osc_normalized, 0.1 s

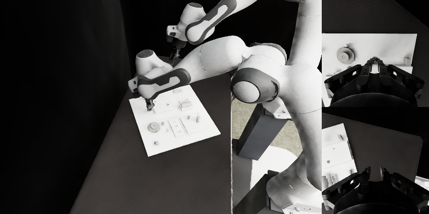R 624 -323 147, 30 9 -95, 30 -95 0, 29. L 665 -7 61, -1 0 -100, 57 -82 -1, 14. Camera 407 676 890, 18 -63 -75, -96 -27 0

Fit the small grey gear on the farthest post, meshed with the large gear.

[0.000, 0.000, 0.000, 0.000, 0.000, 0.000, 0.31, -0.006, 0.086, 0.002, 0.010, 0.027, 0.018, 1.00]
